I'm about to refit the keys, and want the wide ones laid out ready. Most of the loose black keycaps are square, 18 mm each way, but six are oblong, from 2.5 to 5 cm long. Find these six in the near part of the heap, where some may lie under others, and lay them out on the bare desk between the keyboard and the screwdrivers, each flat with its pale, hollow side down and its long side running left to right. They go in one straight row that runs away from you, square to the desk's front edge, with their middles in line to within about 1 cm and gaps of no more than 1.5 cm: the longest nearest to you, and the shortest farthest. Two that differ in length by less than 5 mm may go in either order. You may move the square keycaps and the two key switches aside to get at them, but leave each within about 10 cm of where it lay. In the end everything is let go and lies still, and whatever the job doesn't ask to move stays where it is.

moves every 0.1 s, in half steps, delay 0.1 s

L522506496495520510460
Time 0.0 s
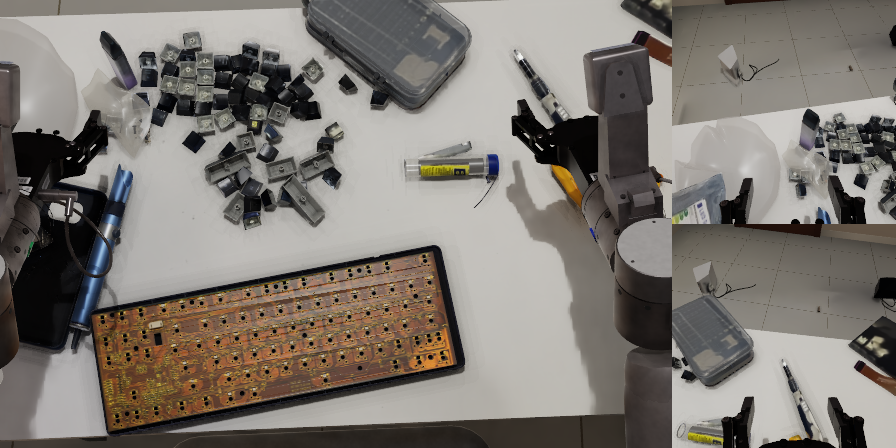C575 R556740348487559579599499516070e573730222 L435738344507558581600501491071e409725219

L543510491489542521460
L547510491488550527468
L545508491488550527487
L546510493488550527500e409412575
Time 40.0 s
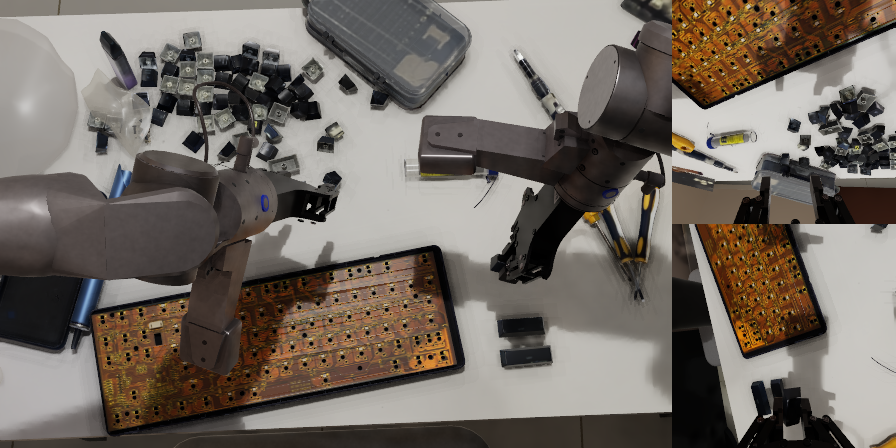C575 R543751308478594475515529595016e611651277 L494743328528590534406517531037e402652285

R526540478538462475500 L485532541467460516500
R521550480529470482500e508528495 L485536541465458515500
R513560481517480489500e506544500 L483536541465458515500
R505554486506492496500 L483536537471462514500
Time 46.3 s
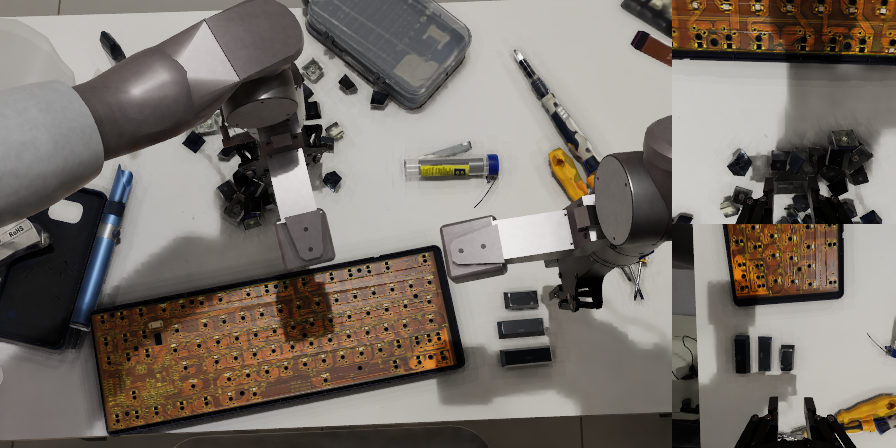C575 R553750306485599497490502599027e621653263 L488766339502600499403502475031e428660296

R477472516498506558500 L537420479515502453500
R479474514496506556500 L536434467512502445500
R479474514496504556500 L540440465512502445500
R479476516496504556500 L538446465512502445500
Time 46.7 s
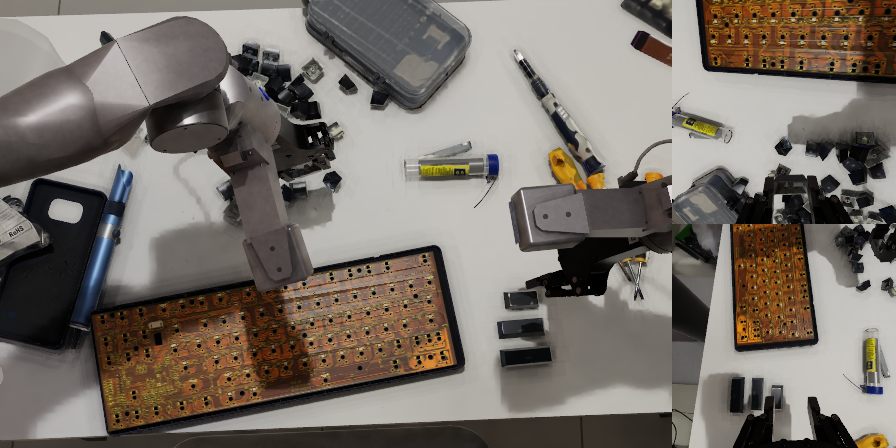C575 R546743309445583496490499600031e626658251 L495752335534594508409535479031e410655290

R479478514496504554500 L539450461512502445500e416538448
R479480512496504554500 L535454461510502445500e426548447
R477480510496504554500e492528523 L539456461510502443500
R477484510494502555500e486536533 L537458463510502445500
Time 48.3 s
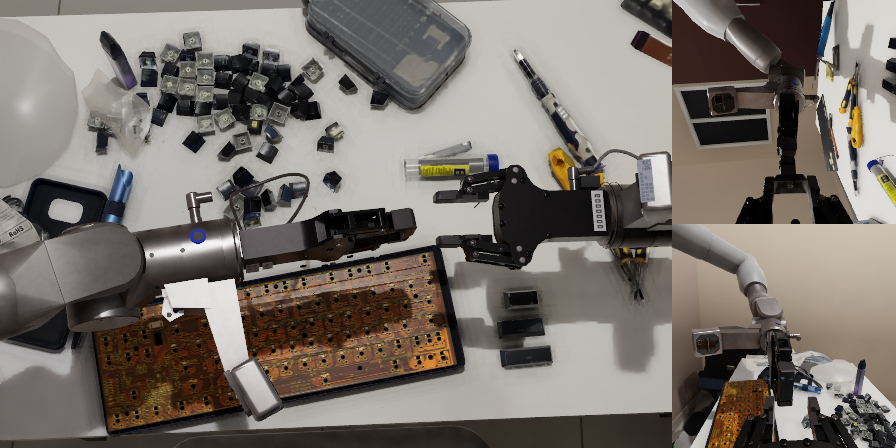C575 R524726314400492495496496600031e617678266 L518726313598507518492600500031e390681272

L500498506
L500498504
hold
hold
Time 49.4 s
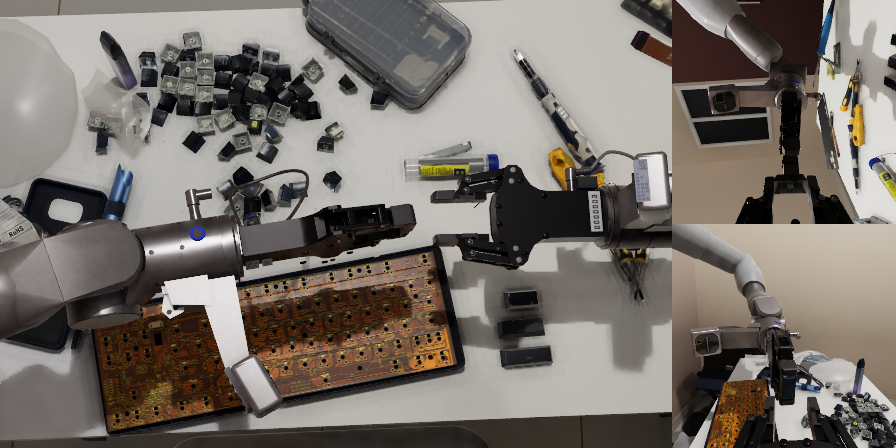C575 R522726314400492496497496600029e616678266 L518726314598507518492600500031e390682271

R482496497
R484498497
R484498497
R490498499
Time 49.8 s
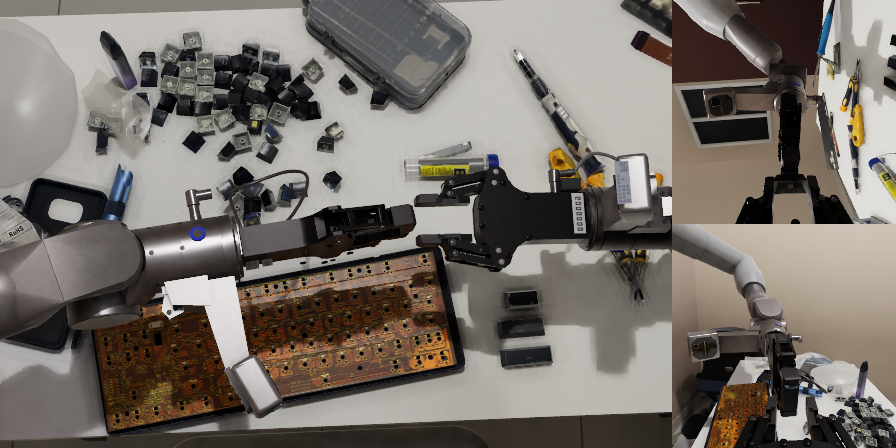C575 R519726314400492496497496600027e616678267 L518726314598507518492600500031e390682271

R490498499e502510494
R486498499e501512492
R486496501
R492498499
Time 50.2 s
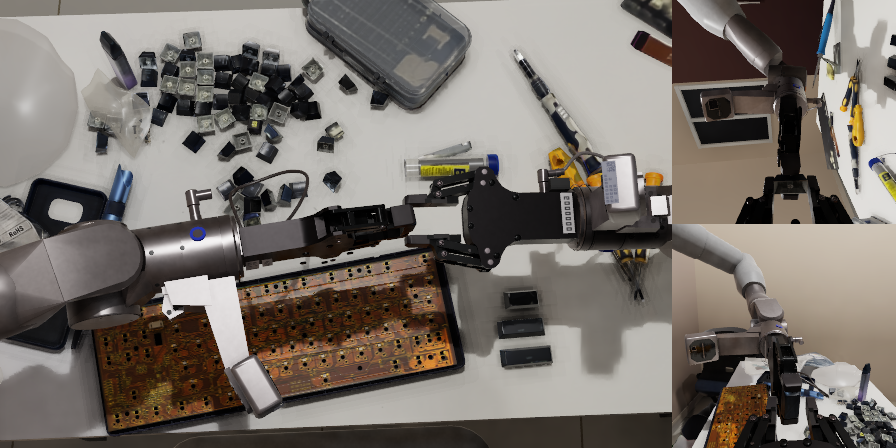C575 R517726314400492496496496600027e616680266 L518726314598507518492600500031e390682271

R496498498
R498500500500500500482
R500500500500500500482
R500500500500500500489
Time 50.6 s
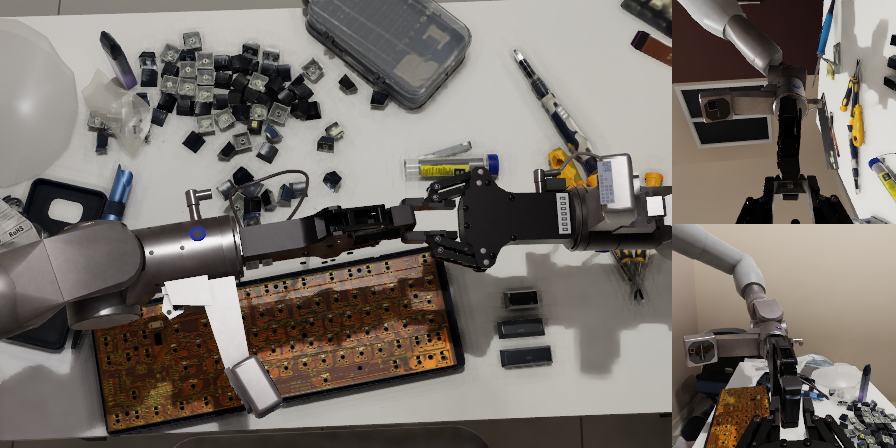C575 R516725314400492496496496600019e616680266 L518726314598507518492600500031e390682271

R500500500500500500493
R500500500500500500493
R500500500500500500493
hold
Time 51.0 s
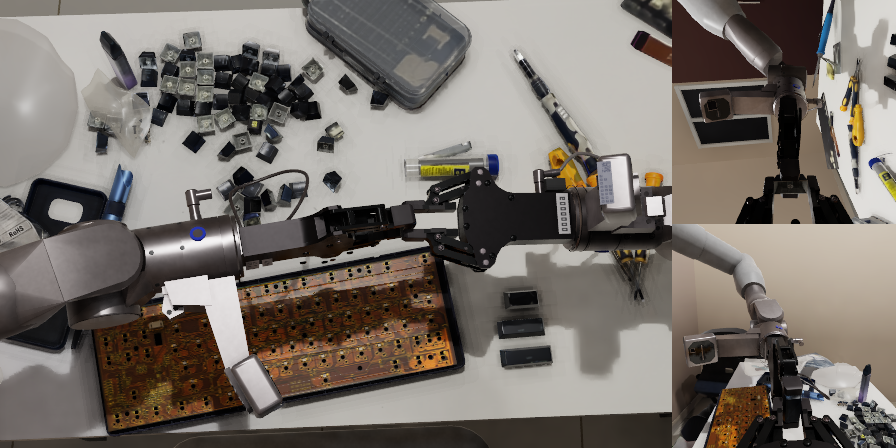C575 R516725314400492496496496600016e616680267 L518726314598507518492600500031e390682271

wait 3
L500500500500500500514
L500500500500500500509
L500500500500500500505
hold
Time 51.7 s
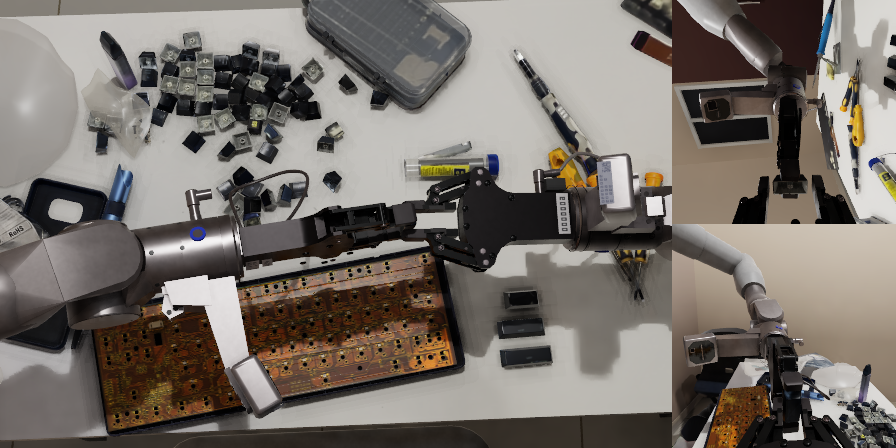C575 R516725314400492496496496600016e616680266 L518726314598507518492600500040e390682271

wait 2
R530506502502500494490 L488498499
R558510502501500490490 L476498496
R567526505502502468490 L450502496499498508500
R556538504500502448490 L429504495497498514500
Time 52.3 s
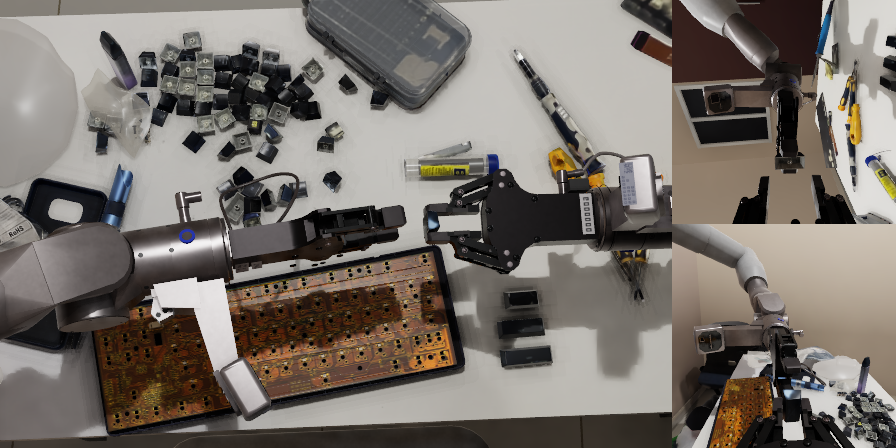C575 R523728313400499495495496600016e618677264 L514726313598509518491600500040e388680269

R544530503504502444490 L430516505492498533484
R536526501504500444490 L443530514489496549484
R532526500504500446490 L455524519490496553490
R530524502506500445490e516480467 L461524517490498553500
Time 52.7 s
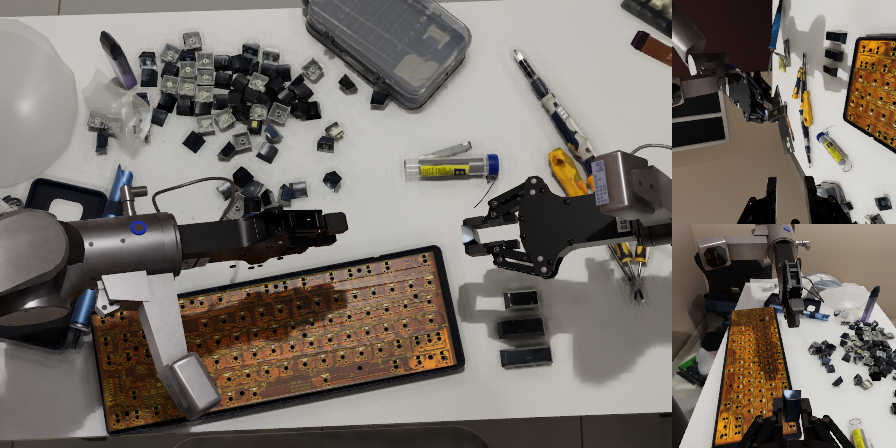C575 R532737313409540495494499600016e624668256 L501733314591536519465593491025e381672263

R528526500504500444490e510488477 L465524519492500553500
R524524500504502446490 L467526520492498553500e514474523
R522526498504500446490 L471526520490498553500e525478536
R522528498504498444490 L473524520490498551500
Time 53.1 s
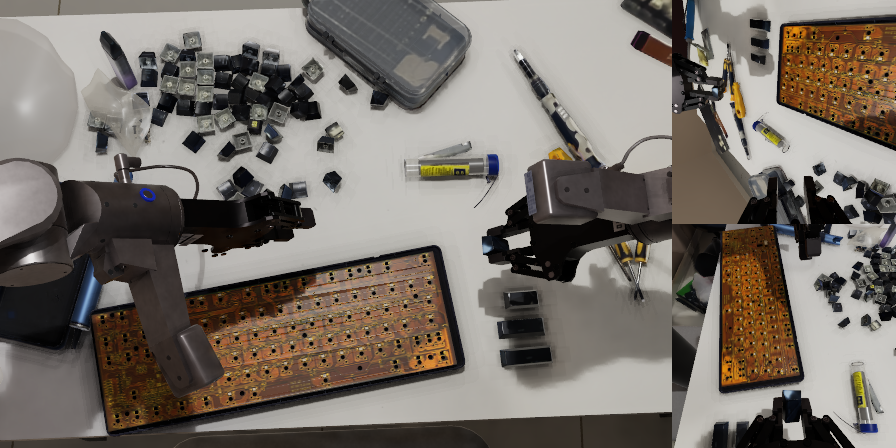C575 R539745312433575497495500600016e625665253 L493741317569571515432571482024e383664267

R520530499504498444490 L472526524490498551500
R520532495502498444490 L470530524490498553500
R522536492502496444490 L470532524490498555500
R520540495502496444490 L472534522490498553500
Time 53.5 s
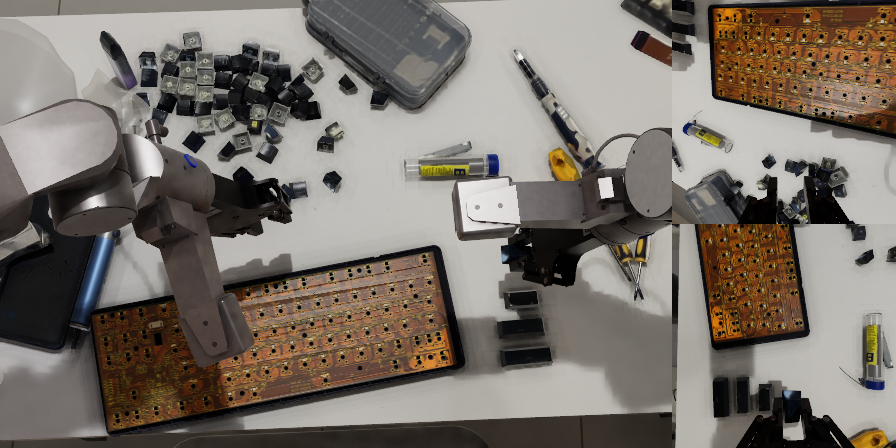C575 R546753312470596499496500600016e622664261 L486748320537593508411538475024e393660278

R514552495501496458490 L474532522491498547500
R506562494500496472490e462528551 L475532520491498543500
R508554495499500484490e478532526 L487528515496498526500
R497538492 L497526510499500512500
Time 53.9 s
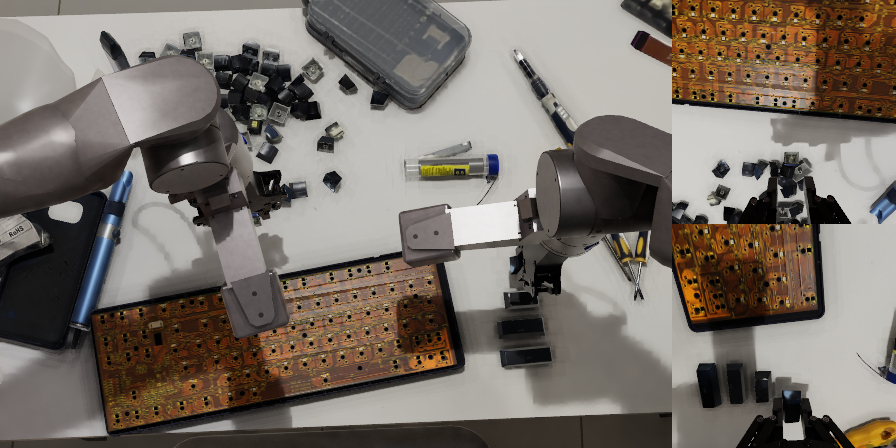C575 R549763311497600500495500600016e614665273 L480754323506600501404506472024e407657288

R500518500 L496518502
R500506502 L498508500e508492503
Le506488502
L498498504
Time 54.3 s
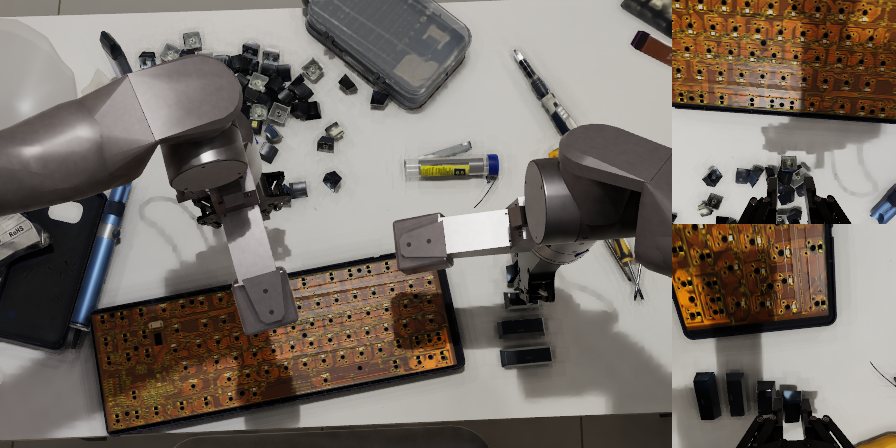C575 R549766311499600498495501600016e613668274 L480758324503600500404503472024e410657290

L500498504
hold
R500508500
R500514500
R502514498
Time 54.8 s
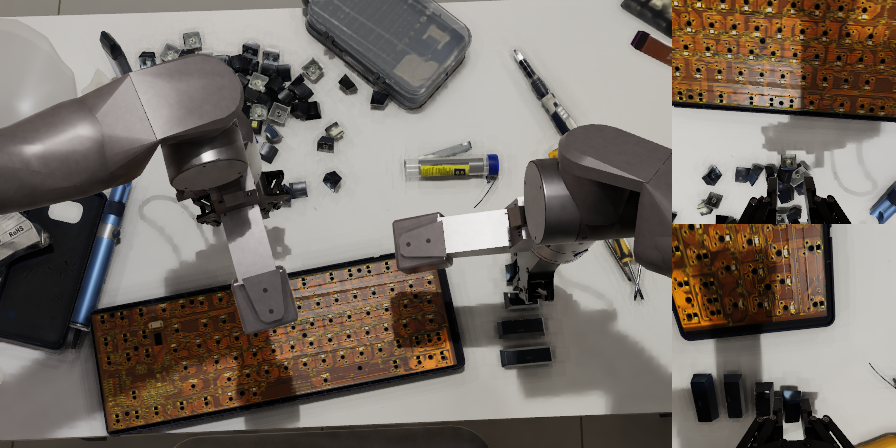C575 R549767311499600499495501600016e613668275 L480758324502600500404502472024e411656290

R502512498
R500508500500500500514 Le506482502
R500504500500500500505 Le506482502
L496498502
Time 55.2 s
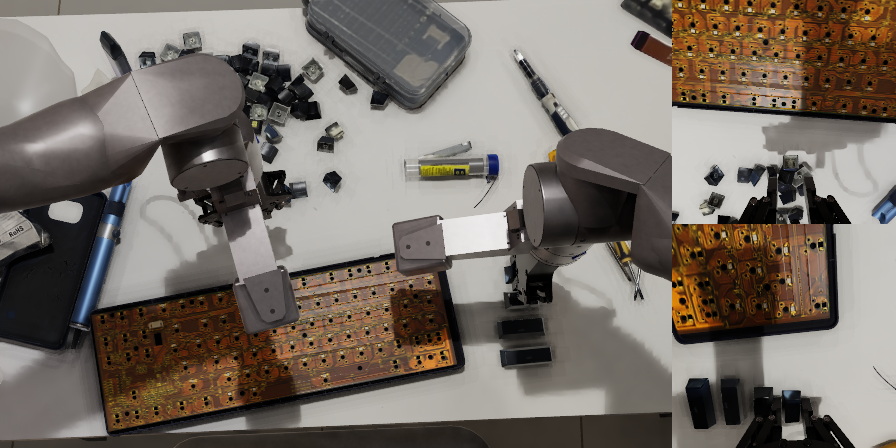C575 R549769311498600499495501600020e613669275 L480757324503600500404503472024e411655290

hold
hold
hold
hold
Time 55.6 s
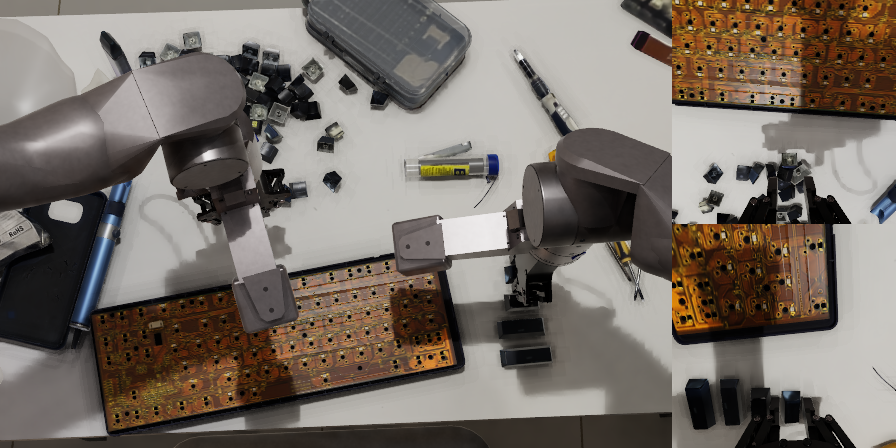C575 R549769311498600499495501600021e612669275 L480757324502600501404502472024e412655290

R500494502
R500486506
R500472506
R500460504
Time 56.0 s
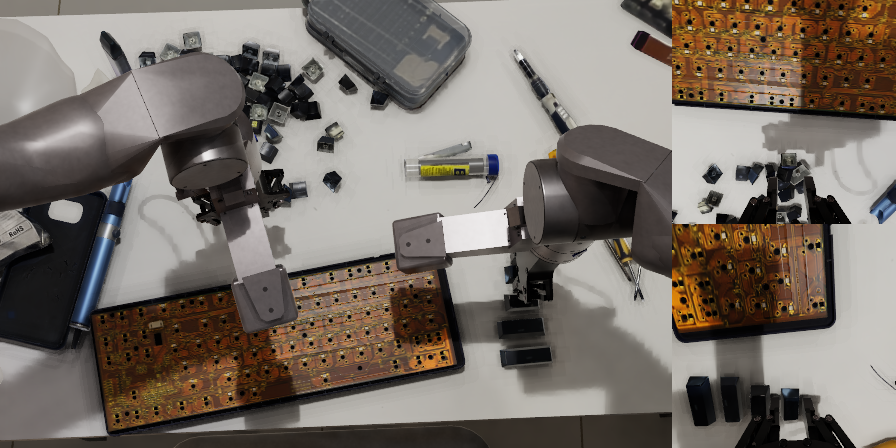C575 R549767312499600499495501600021e613668275 L480757324502600501404503472024e412654291

R502446502
R504438504 Le508484501
R521444507 Le508482501
R535454510
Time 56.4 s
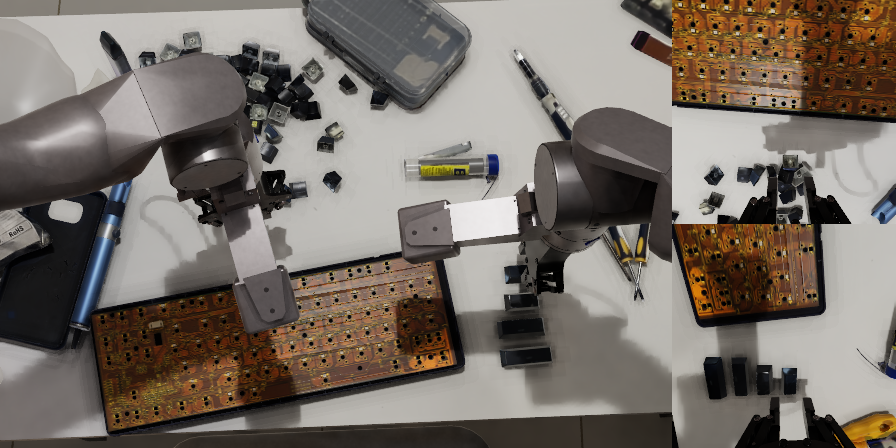C575 R550758312499600498495502600021e615664273 L480757324503600500404503472024e412653291

R534468506
R526478504
R514488501
R504494500
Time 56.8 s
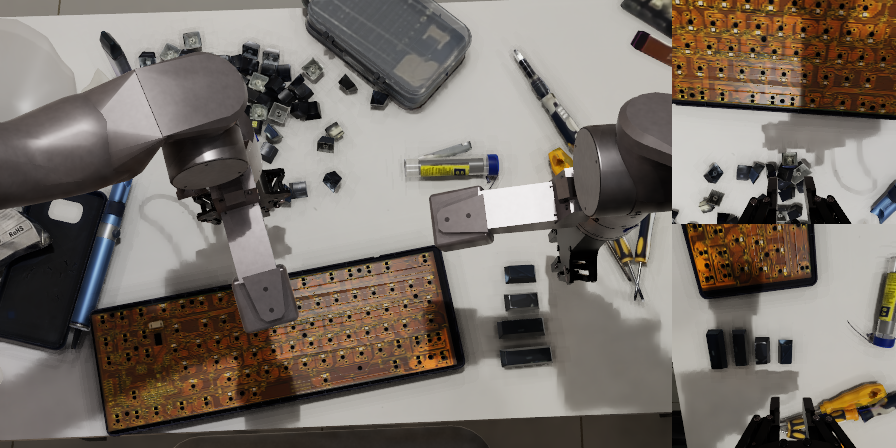C575 R556752313499600499495501600021e618661268 L480757324502600501404502472024e413652291

hold
hold
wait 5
L500516500502504500500
L500528498502506498500
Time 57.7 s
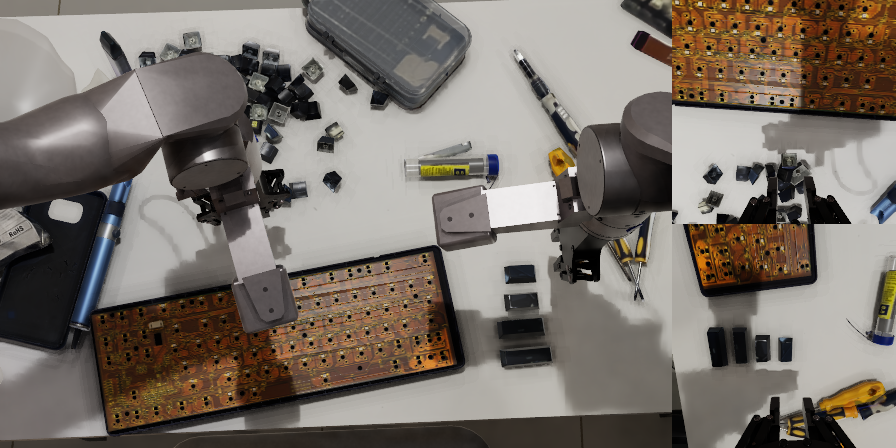C575 R556752313498600499495501600021e618660268 L480758325503600501404503472024e413652291

L500532494
L498520496
L500516498
L500516498
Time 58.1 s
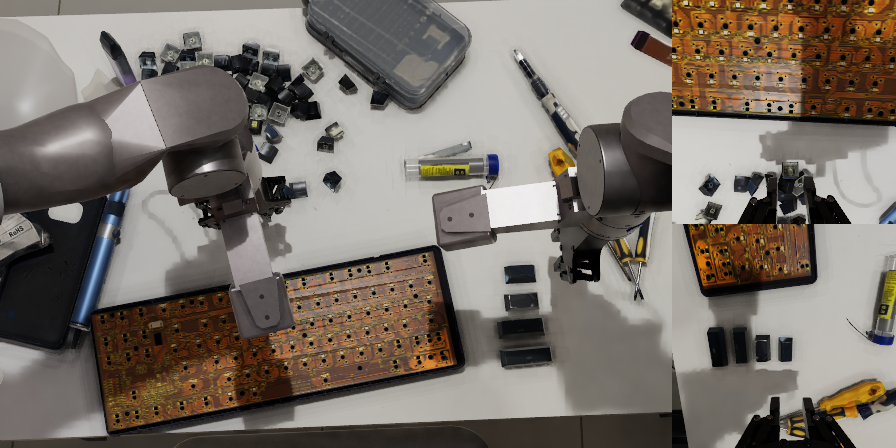C575 R556752313498600499495501600021e618660268 L480762324504600502403504474024e413654291

L500520498
L500518498
L500514498
L500514498
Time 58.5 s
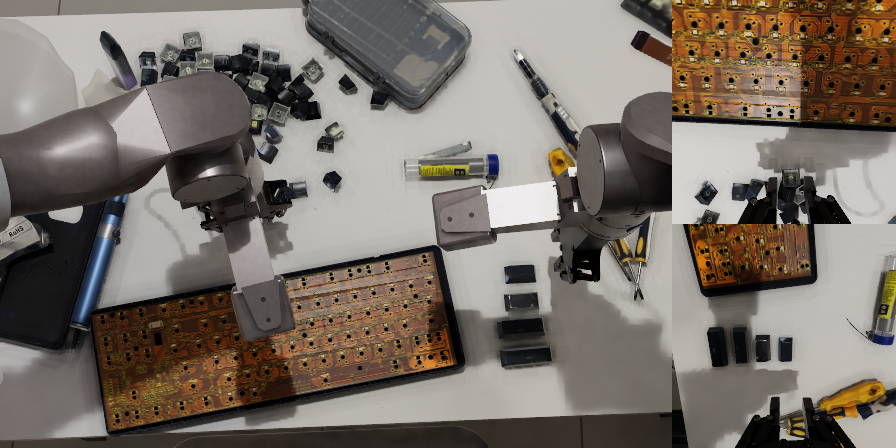C575 R556752313498600499495501600021e618660268 L480765324504600501403504475024e414656292

L498516500
L498512498
L498506498
L500502498500502500487
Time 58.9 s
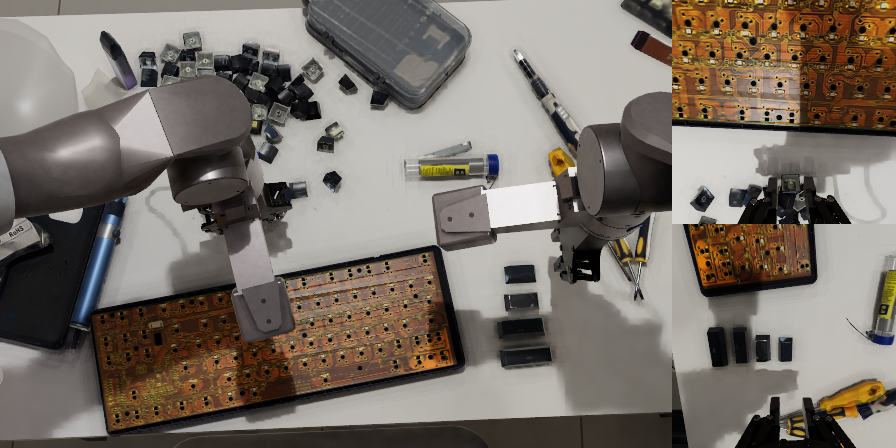C575 R556752313498600499495501600021e618660268 L480766324504600501403504475024e415657292

L500502498500502500487
L500502498500500500492
L500502498500500500495
L500502498500500500495
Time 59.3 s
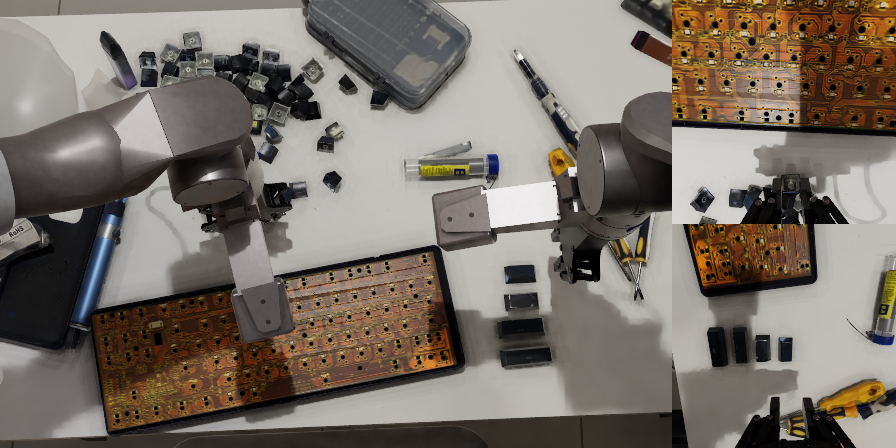C575 R556752313498600499495501600021e618660268 L480766324504600502403504475016e415657292

L500502500498500500495
L500502500498500500505
hold
hold
hold
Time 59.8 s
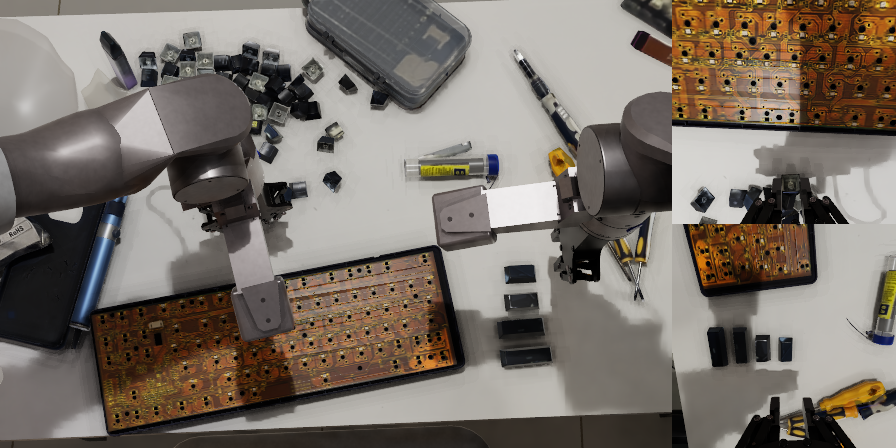C575 R556752313498600499495501600021e618660268 L480766324504600501403504475016e415656292

L502466498
L504430498
L546434503502500502500
L584460502502500506500
L572508497
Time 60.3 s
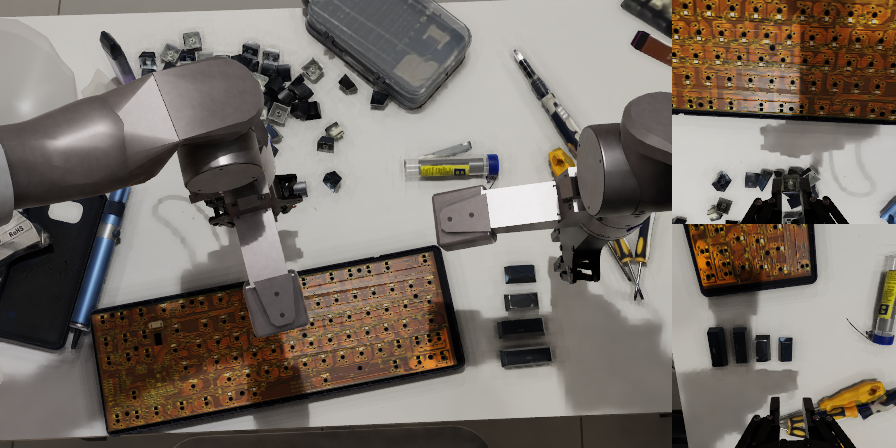C575 R556752313498600499495501600021e618660268 L485757323502600500403502474016e416653292

L536542501
L506548500
L502534498
L500520502e514502503
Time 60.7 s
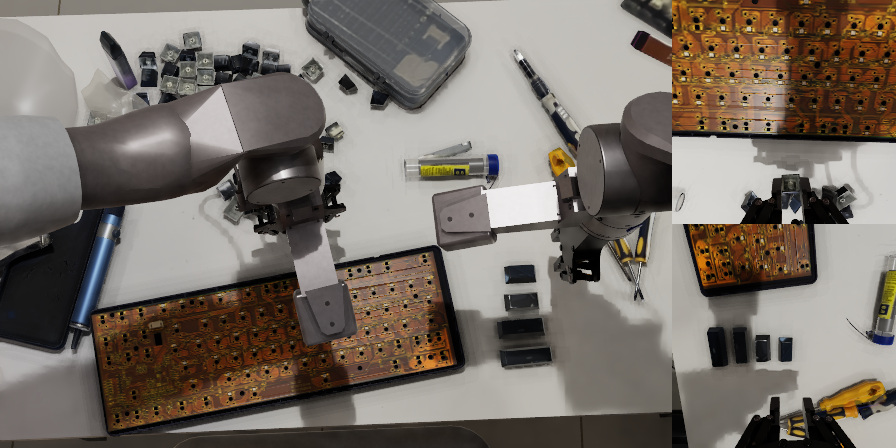C575 R556752313498600499495501600021e618660268 L492764323501600501403501475016e425657295

L500514502e514498503
L498506504
L498500506
L500498504500500502514
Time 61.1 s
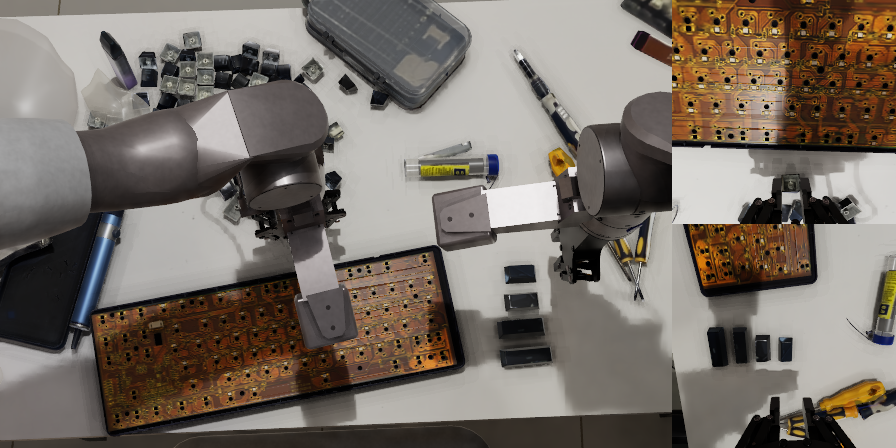C575 R556752313498600499495501600021e618660268 L492766322501600500403501475016e427657295

L498498504
L498498504
L498498504500500500492
L498498502500500500491
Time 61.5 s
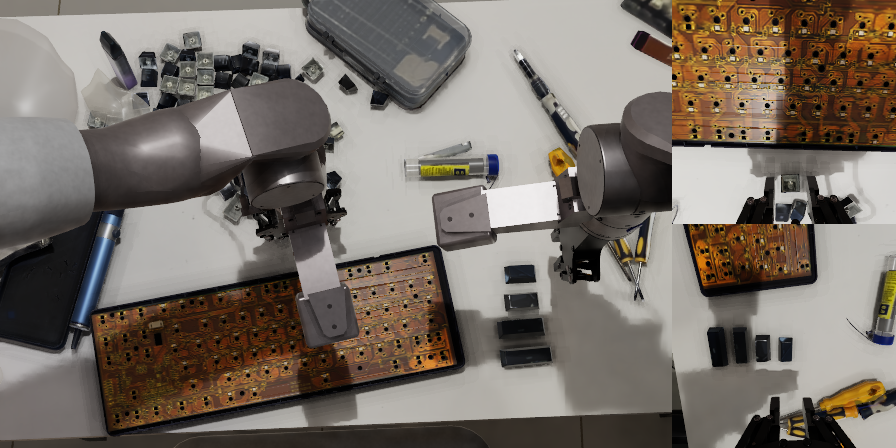C575 R556752313498600499495501600021e618660268 L492766323500600500403500475028e427657296

L500498502500500500494
hold
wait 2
L500494500
L500490500
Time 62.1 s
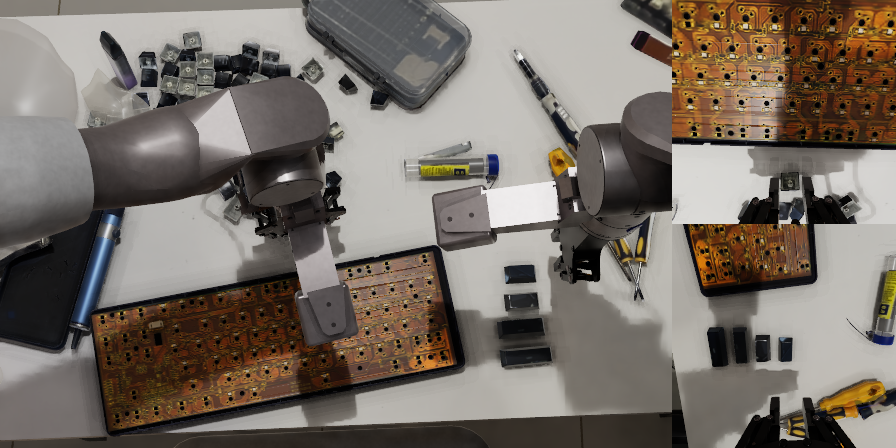C575 R556752313498600499495501600021e618660268 L492766323500600500403500475021e427657296

L502476500
L500466500
L486470505500524500505
L470480506500546500505
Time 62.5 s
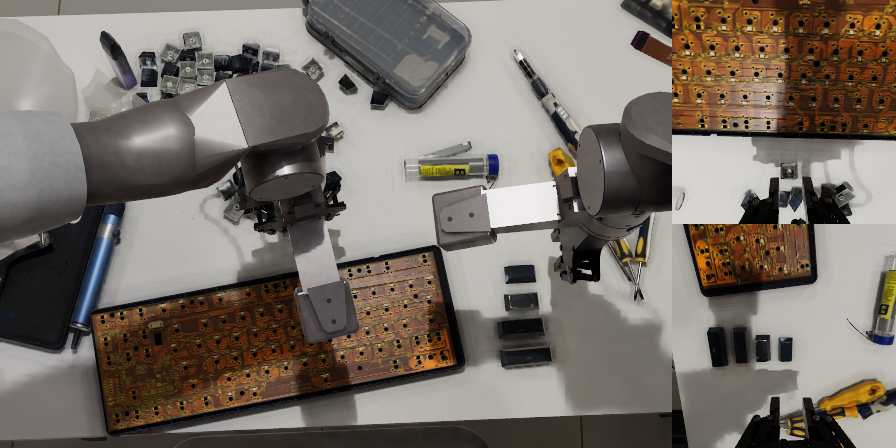C575 R556752313498600499495501600021e618660268 L492762323500600500402500479022e426654295

L461484509502552500500
L460484507500552500500
L460484507500552500500
L463484509500550500500
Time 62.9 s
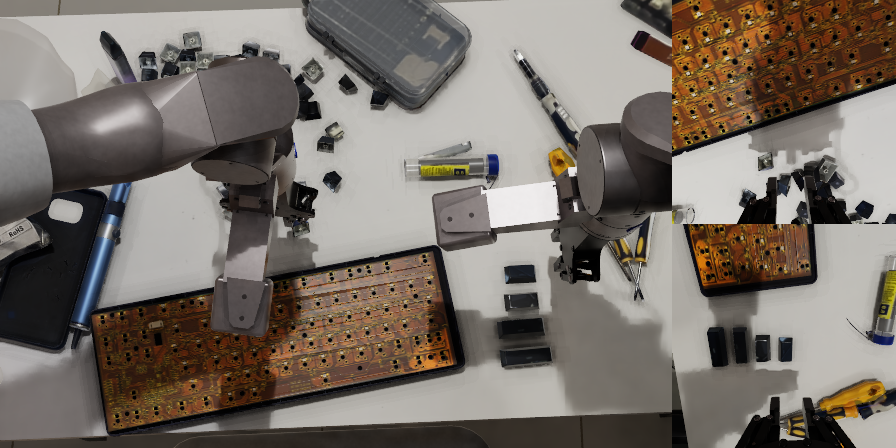C575 R556752313498600499495501600021e618660268 L485758324500600500401500517025e422650294

L462486507500550500500
L462486505500552498500
L468490502498546498500
L474496502498540498500
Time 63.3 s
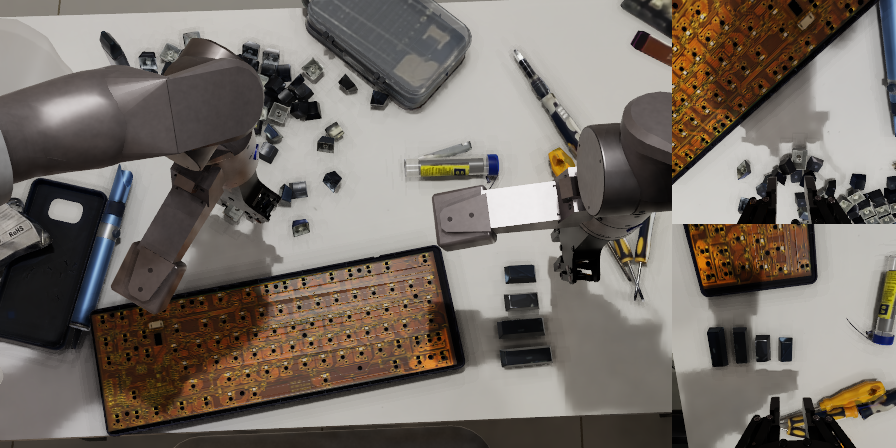C575 R556752313498600499495501600021e618660268 L477755326500600501415499553025e416649292

L486510499498524498500
L496522496498508498500
L502518494e510496503
L502508494e510488503
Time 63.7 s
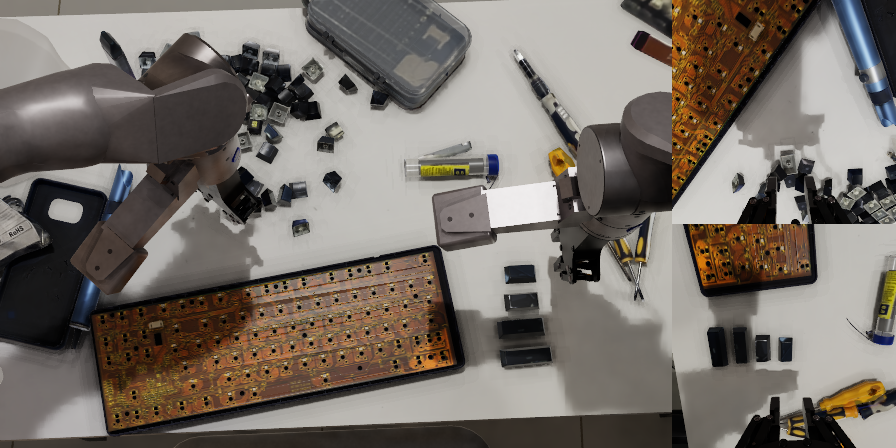C575 R556752313498600499495501600021e618660268 L474757326500600501424500565025e414652291

hold
hold
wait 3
L500520498500496500500
L502534498500494500500
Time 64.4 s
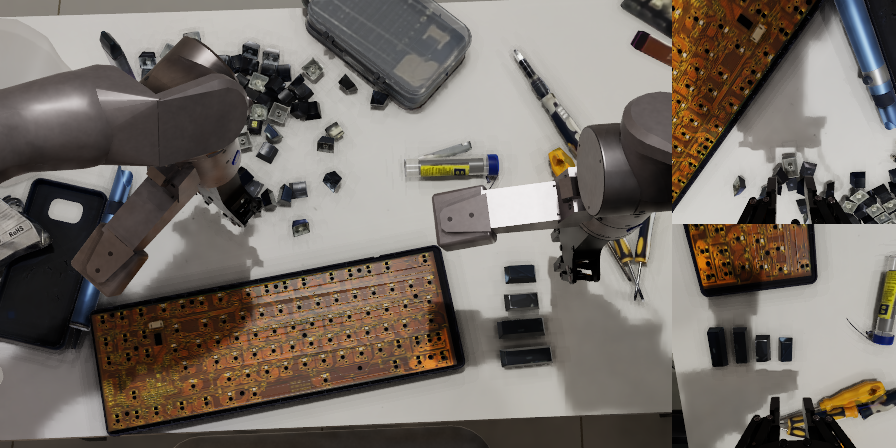C575 R556752313498600499495501600021e618660268 L474758326501600501424500565025e415651291

L500538498498494502500
L500530500e519502507
L498524500e514496505
L494518502
